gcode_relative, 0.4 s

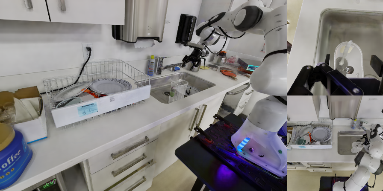R 592 -244 331, -1 64 -77, 100 3 1, 79. Camera -38 701 669, 66 -56 -50, -60 -79 9

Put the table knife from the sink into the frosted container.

G91 G1 X-0.1 Y0.8 Z-1.6 A0.2 B-0.2 C0.0 S80.2
